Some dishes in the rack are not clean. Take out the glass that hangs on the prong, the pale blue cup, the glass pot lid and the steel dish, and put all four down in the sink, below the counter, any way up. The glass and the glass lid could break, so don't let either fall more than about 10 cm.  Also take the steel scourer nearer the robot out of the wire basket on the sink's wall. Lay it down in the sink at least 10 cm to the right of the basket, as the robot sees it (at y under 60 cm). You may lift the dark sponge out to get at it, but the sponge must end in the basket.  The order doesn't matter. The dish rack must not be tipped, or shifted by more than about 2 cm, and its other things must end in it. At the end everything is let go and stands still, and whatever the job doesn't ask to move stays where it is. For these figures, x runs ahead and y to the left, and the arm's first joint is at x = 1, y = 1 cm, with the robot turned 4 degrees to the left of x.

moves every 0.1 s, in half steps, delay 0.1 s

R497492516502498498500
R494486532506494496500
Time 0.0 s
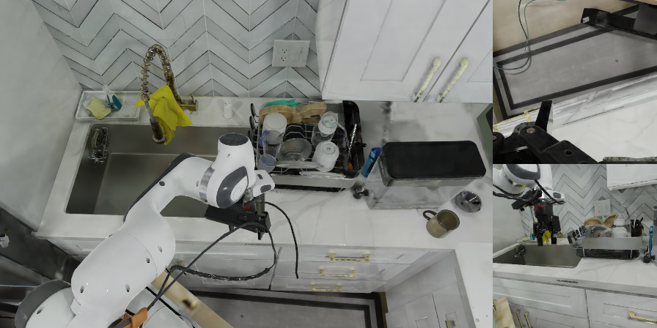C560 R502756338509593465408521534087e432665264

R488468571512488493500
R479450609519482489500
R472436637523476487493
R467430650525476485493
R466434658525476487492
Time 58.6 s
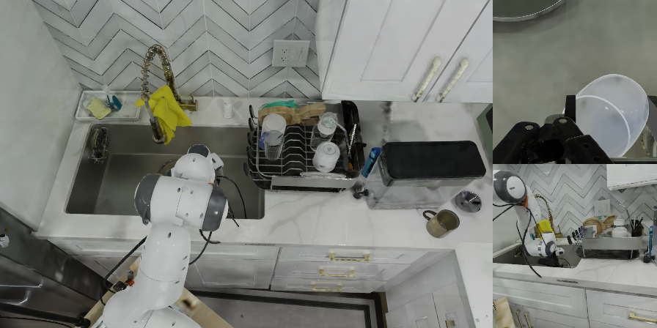C560 R456845421494599510401493512055e463695338

R514500507500508496490
R514500505498508496490
R514502503498508498490
R512502501498506498490
R508502498
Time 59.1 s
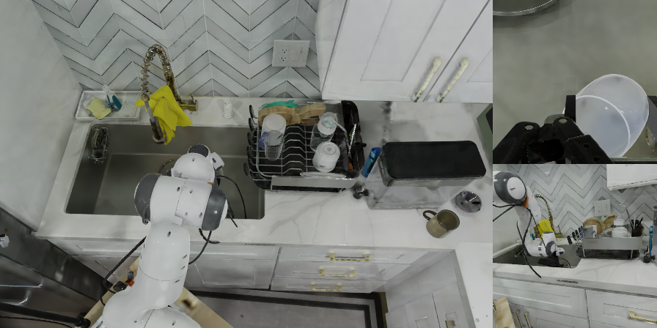C560 R457845422495599511401494514055e463696338

R504502498
hold
hold
hold
hold
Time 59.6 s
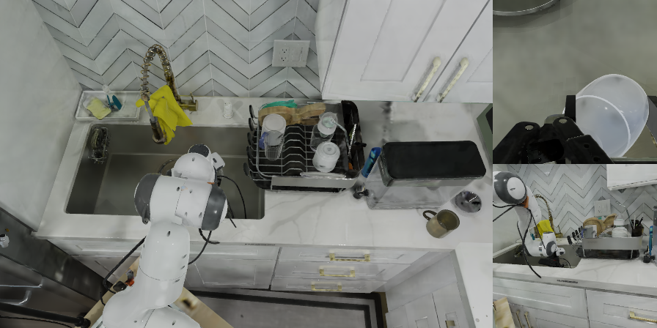C560 R458845422496599511401494516055e463696338

hold
hold
R500494498500500500520
R500488498500500500520
R500456492500500500519
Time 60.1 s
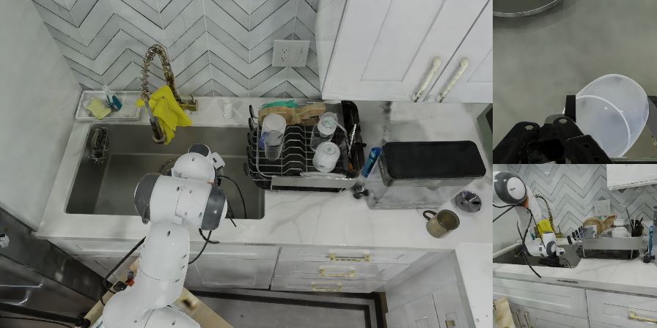C560 R458845422496599510401494516061e463695338

R499424486500498500513
R478396465500494500496
R456378439500490502494
R432374408500486504489
R419378387500484504495
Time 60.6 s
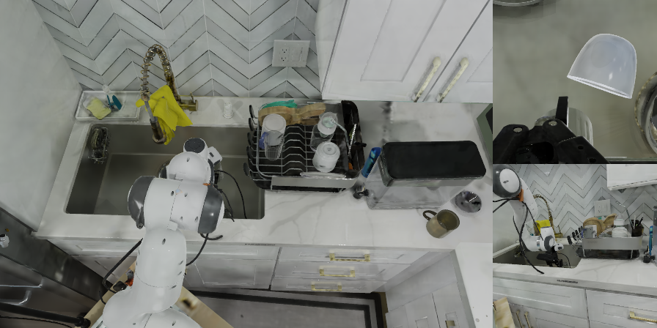C560 R455834422497599511401495513066e461689332

R411382376500480504488
R410386372500478502493
R407388382500474500488
R404390392500470500493
R399394412502466498492
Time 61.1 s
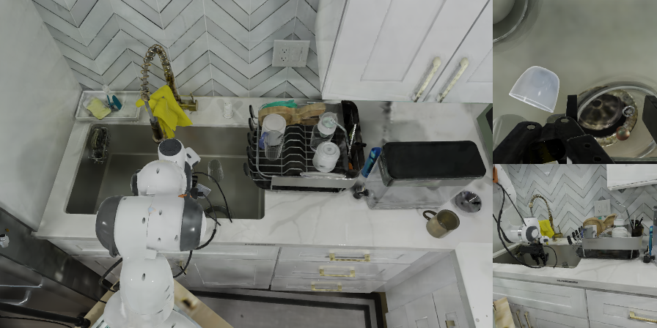C560 R435816407493599510400493502051e452674315

R394398429502464498500
R391406451504462498500
R384414467504460498500
R376424488504456500500
R369430506504454502500
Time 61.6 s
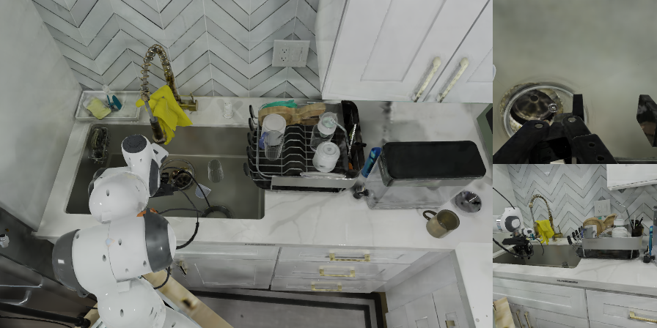C560 R412799398492599509402494480045e440666300

R366440532502452504500
R365452550502448504500
R371472576502444506500
R372494594500442506500
R383516615498442508500
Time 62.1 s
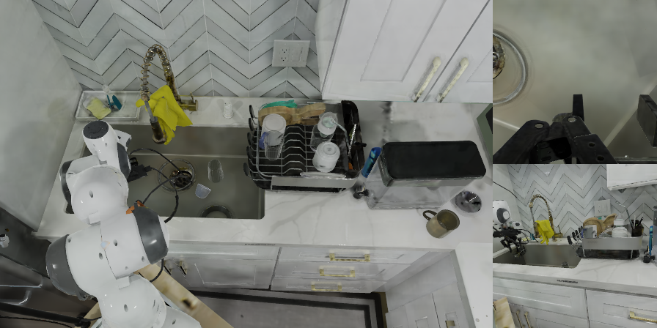C560 R388788404491599509412496452045e438668303

R388532629495442510500
R397546642495442510500
R407554649495444510500
R411558647497446510500
R413556645498448508500
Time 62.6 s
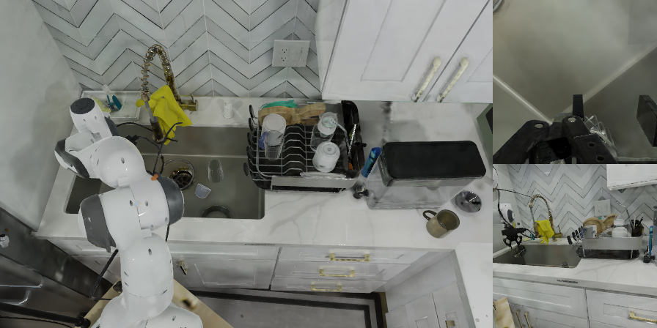C560 R371792425487599505433495426045e440682328

R424546628500454508500
R433538610500460508500
R449526583500470506500
R462516564500476506500
R475506543502484506500
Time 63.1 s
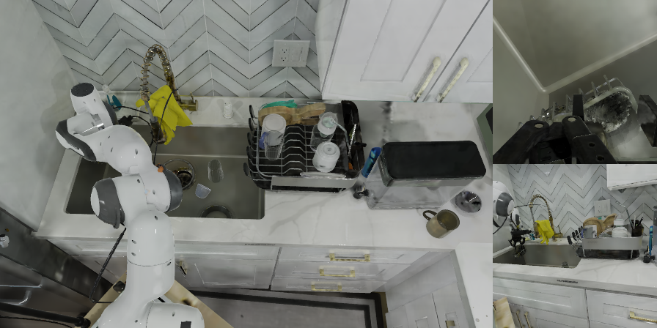C560 R359800443485599500452493413045e434703346

R484498529502488504500
R491496519502490504500
R493494514502492504500
R493496510502492504500
R494496508502492504500
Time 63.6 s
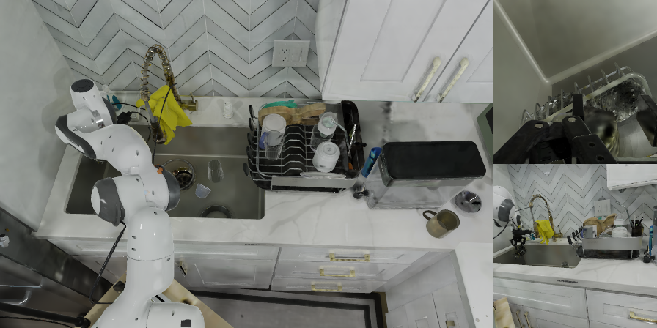C560 R358801446484599500454493412045e432707348

R494498506500494502500
R496500504
R496500500
hold
hold
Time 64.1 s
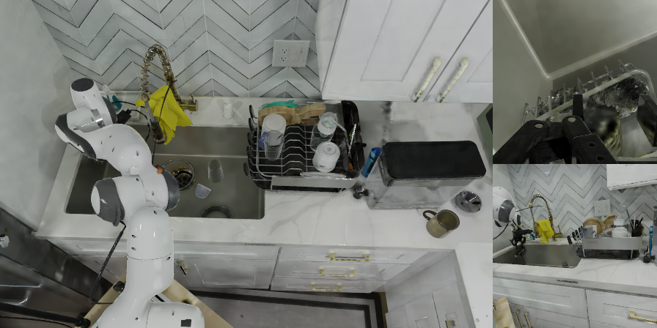C560 R358800447484599501457493410045e432708348

hold
hold
hold
hold
hold
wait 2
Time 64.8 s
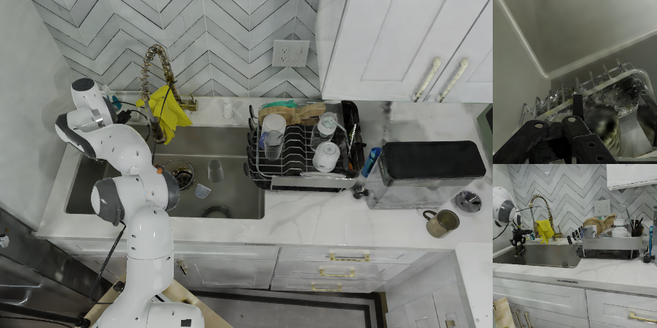C560 R357801447483599500456492410045e431709348

R494500502
R486500501
R484502503
R480504503
R478508507
R482508507
R479510509
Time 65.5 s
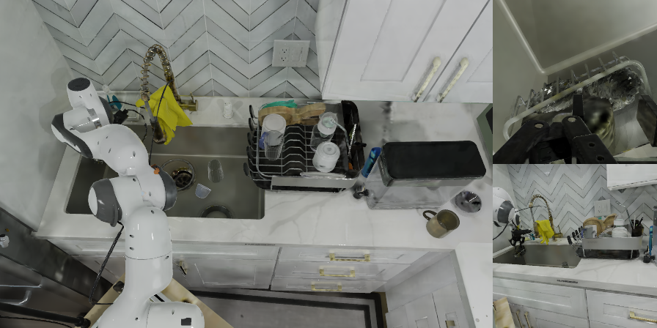C560 R354800447484599500457493410045e430709348

R477510509
R481510509
R479510509
R477510509
R481510509
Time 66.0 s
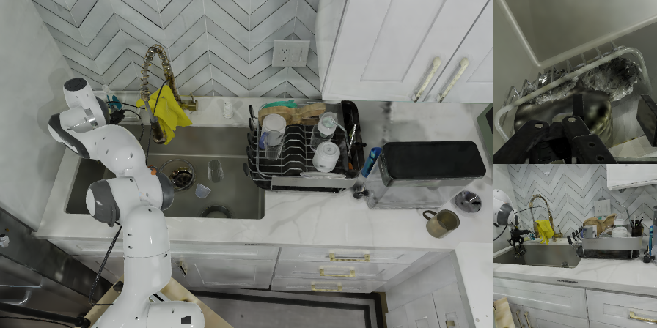C560 R351801447483599500458493409045e427712349

R479510509
R477510511
R483510509
R489508509
R496508508
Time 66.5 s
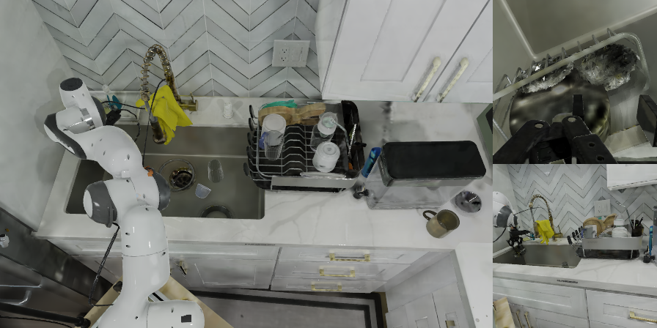C560 R347801448483599500459493409045e425714349

R504512502
R510516499
R510516497
R510522495
R508526495
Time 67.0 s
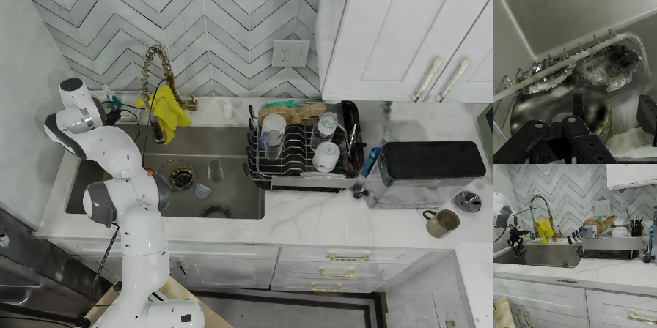C560 R348802448484599499459493409045e424715350

R508532495
R506534498502504502500
R504530500504506504500
R502530502504506504500
R502530502504504504500
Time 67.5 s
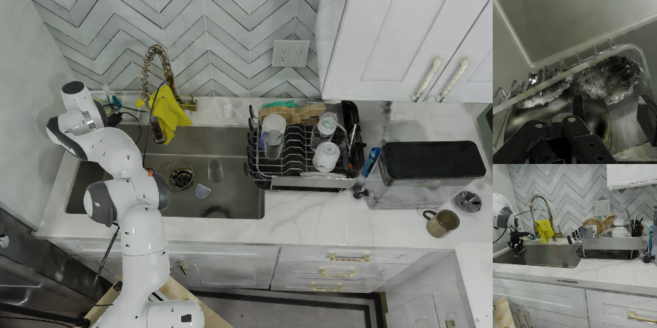C560 R348806447484599498459492409045e424715350

R502526502504504502500
R502526504504504502500
R502526504504504502500
R502526506504504502500
R500528506504504502500
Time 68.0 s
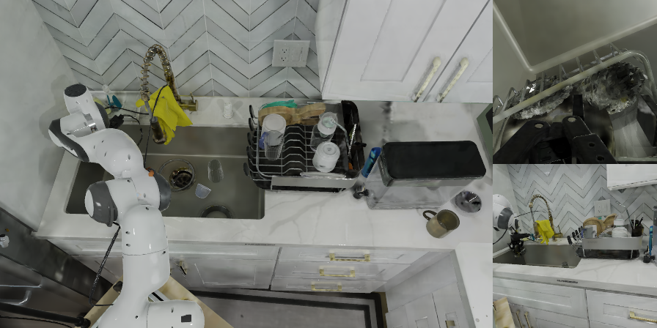C560 R349809446484599498458491409045e425716350

R500530506504504502500
R500528506504504502500
R500522506506504502500
R500516508506504502500
R500512508506504502460
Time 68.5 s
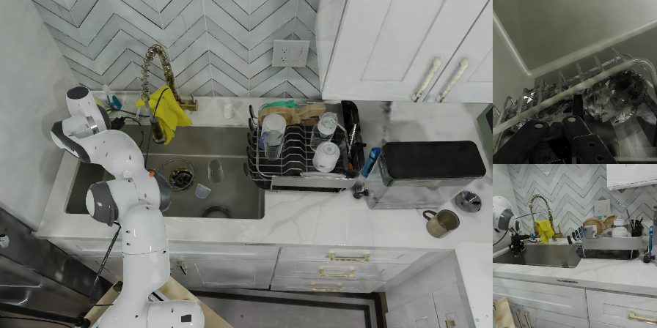C560 R349812446483599498458491410045e425718351

R500510506506504502460
R500510506506504500460
R502510502504504500467
R504506502502502500469
R504504500502502500469
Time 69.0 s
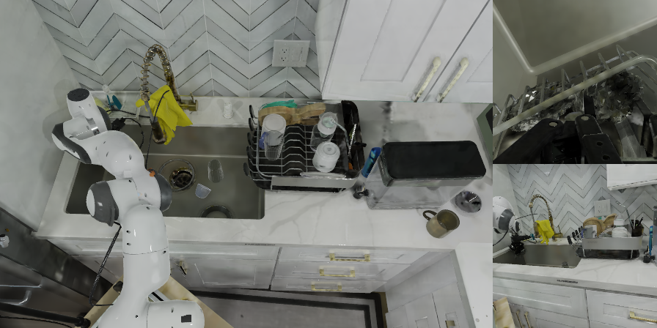C560 R348813447483598500457492410030e425718351

R504502498500502500469
R504502496
R504502496
R504502496
R502502496
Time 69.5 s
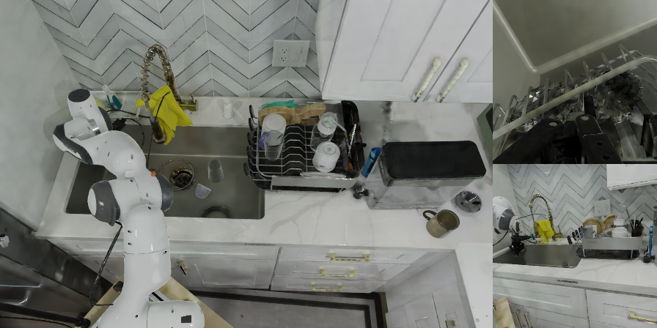C560 R348813448482598501456493410030e426717351

R502502496
R502502496
R502502496
R502502496
R502502496
R502502496
R502502496
R502502496
R502484492
R503464490
R507430488
R509396487
R515376483
R521366479
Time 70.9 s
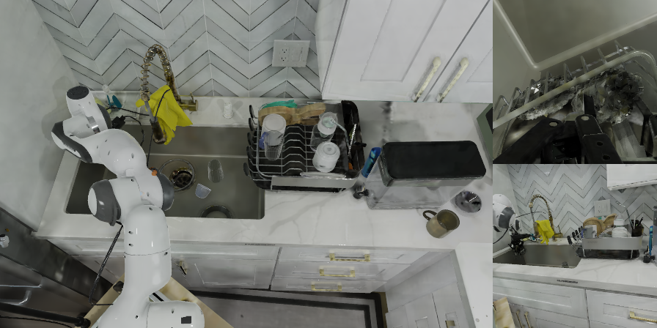C560 R349805448482598502457494410030e428713349

R538394462496504496490
R551422447492508496490
R575460424490514493490
R592484407489518491490
R600518398489522491490
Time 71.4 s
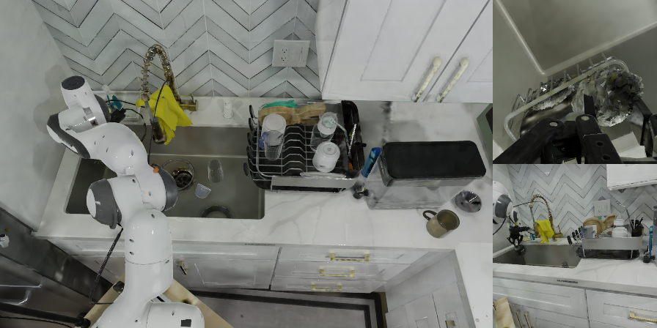C560 R358794442487599501453495412030e433702345

R599542394491526491490
R590568397493528490490
R582584405493530490490
R573596416495530488490
R567600428497530488490
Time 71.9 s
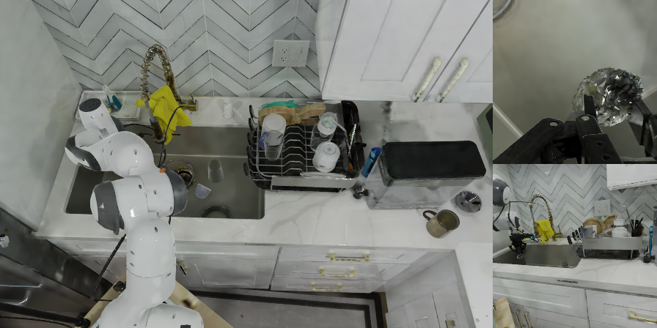C560 R376809424495600494440492421030e440692339

R560602440499528488490
R555604449501526488490
R544608463501522488490
R532614474501518490490
R510606495502512494490
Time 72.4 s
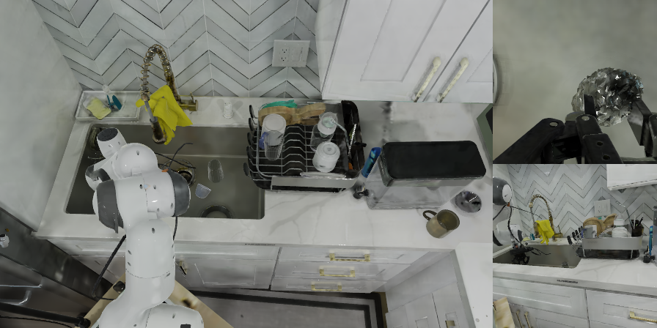C560 R390832409502599490427494432030e441693339

R495596514504506498490
R486568527506502498490
R482546535506502498490
R481520541506500498490
R481502545508500498490
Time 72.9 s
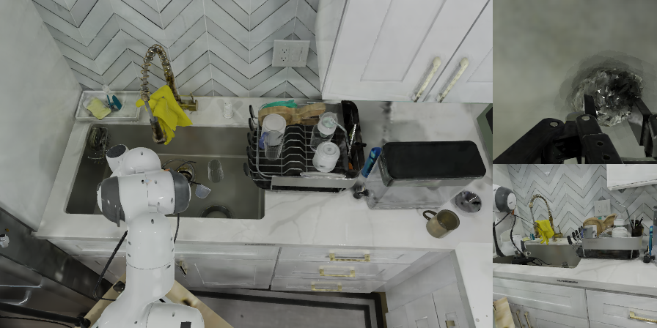C560 R393849404503599488424494435029e440700345

R481496545508500498490
R483494541508500498490
R486494539506500498490
R486496539506500500490
R486496533
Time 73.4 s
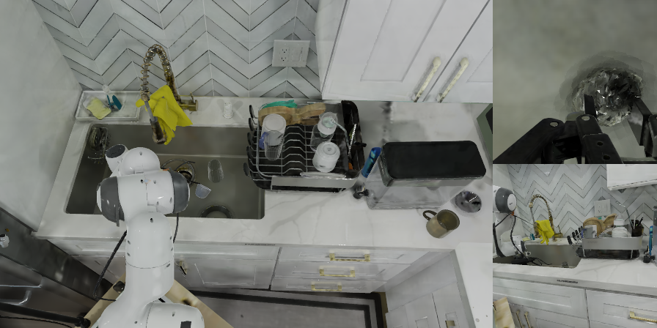C560 R392849407503599490424496435029e439701345

R489500523
R493502512
R498502504
hold
R502500496
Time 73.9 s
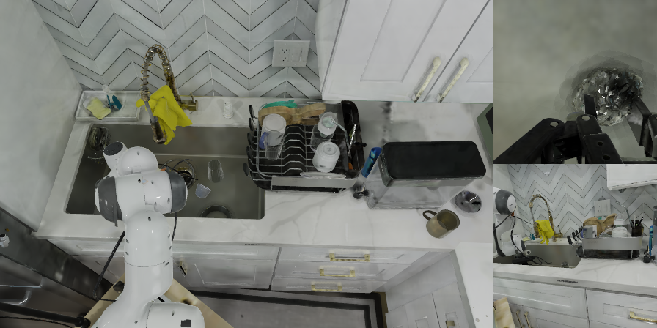C560 R390849410503600492424497435029e437703346

R502498494
R500498494
R500498494
R500498494
R500498494
R500498494
R502498494
R502498496
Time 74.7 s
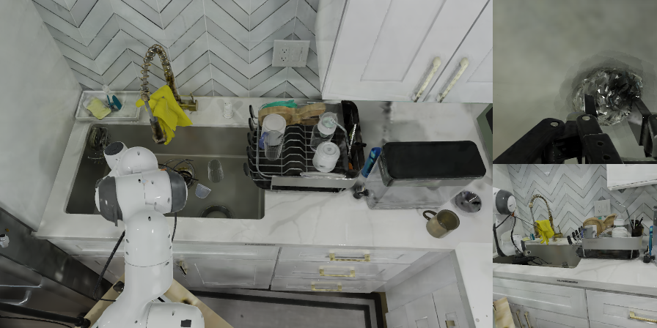C560 R390849410503600491424497435029e437703346

R502498496
R502498496
R502498496
R502496496
R502496496
R502496498
R502496498500500500525
R502496498500500500525
R502496498500500500525
R502496498500500500518
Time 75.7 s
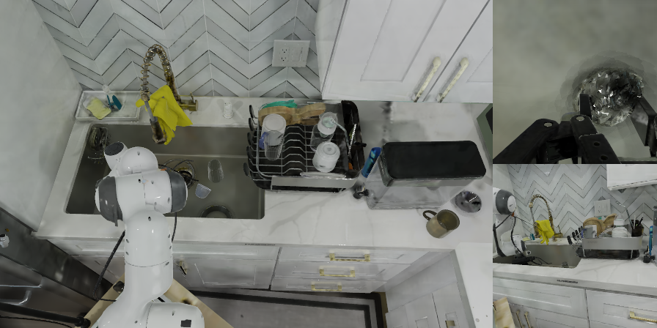C560 R390849410503600491424497435040e437703346

R500496500500498500509
R500494502
R498496502
hold
hold
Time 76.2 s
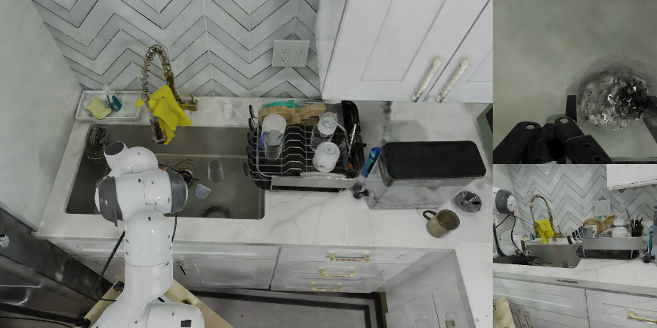C560 R390849410503600491424497435054e438702346

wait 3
R500474502
R498448506
R500402506502506500508
R502366504504512500508
R506344494508518500514
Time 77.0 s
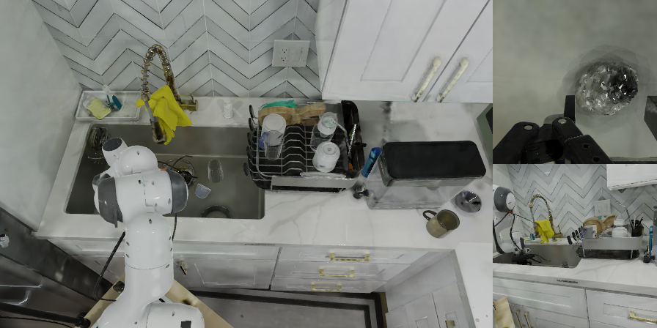C560 R389839411502600491423495437062e439696341

R513334487510524501508
R517334479512528499514
R520338473512532499508
R518340469514536499511
R516342465514538501505
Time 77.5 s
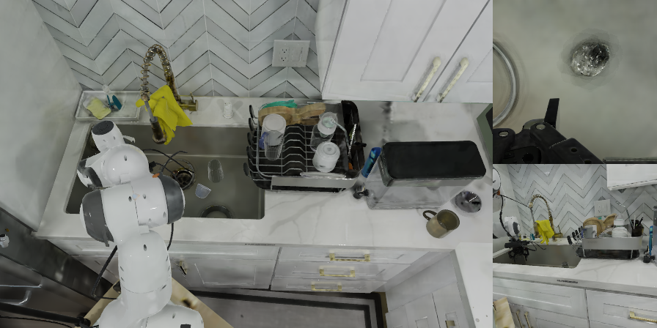C560 R389812410499600495416496446079e440681327

R515342459514540501507
R515342455516540501500
R515342451516542499500
R515342449516542499500
R515342445518544499500
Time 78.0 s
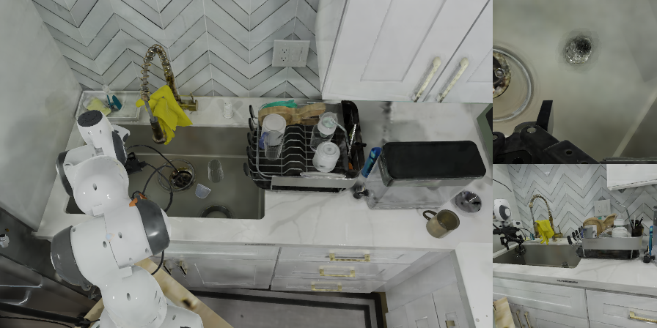C560 R390784403496600502406497465087e437668303

R513342445518544501500
R513348445518542501500
R511352447518542501500
R509374456516536501500
R508392466516532503500
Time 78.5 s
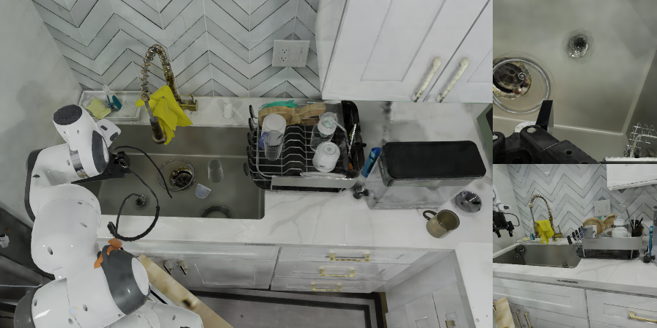C560 R390755391497599511401498488087e431664274

R507422478512526503500
R507444490510520503500
R504466498506514502500
R502478506504510504500
R499486510504508504500
